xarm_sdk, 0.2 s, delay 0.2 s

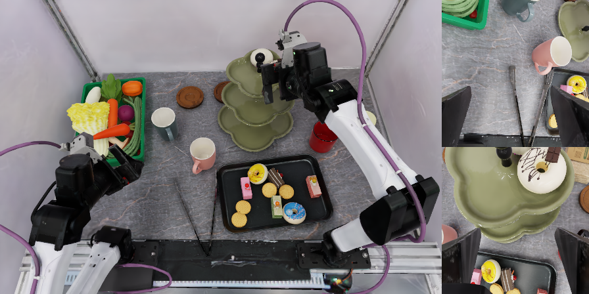R 396 -154 303, 80 27 -54, 32 -95 1, 89. L 176 267 230, 83 -8 -55, 22 -87 45, 92. Camera -167 -26 940, 50 5 -86, 2 -100 -5
right.set_servo_cartesian([395.8, -153.5, 303.3, 179.3, -57.5, 19.2])
right.set_gripper_position(818)
left.set_servo_cartesian([175.6, 267.4, 230.4, 141.0, -44.8, 43.8])
left.set_gripper_position(844)

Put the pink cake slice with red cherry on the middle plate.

right.set_servo_cartesian([353.6, -140.1, 281.6, 181.2, -60.9, 13.5])
left.set_servo_cartesian([175.6, 267.4, 230.4, 140.9, -44.8, 43.9])
